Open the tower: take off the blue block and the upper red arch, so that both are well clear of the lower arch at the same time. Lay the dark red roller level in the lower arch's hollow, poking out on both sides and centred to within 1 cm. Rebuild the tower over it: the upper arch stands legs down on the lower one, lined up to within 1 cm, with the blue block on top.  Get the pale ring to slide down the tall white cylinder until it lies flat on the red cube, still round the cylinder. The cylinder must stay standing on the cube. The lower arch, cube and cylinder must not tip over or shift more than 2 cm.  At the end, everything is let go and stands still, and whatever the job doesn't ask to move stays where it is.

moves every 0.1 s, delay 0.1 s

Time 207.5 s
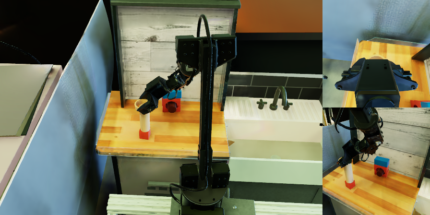C540 R483646427421562501503506400040

R504523502496502505500
R503536500497502499500
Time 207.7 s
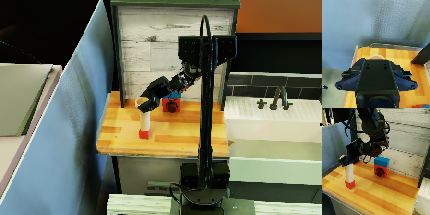C540 R483645429416554501502505400040

R502538498497501497500
R503539495495500495500
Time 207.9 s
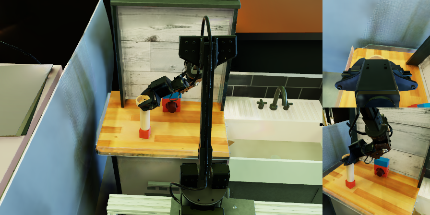C540 R484649430415553504499507400040

R501521493495499499514
R500503498499499500514
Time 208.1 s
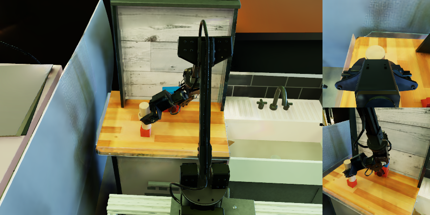C540 R484659429417556501499501400043

R500499500501499500510
hold
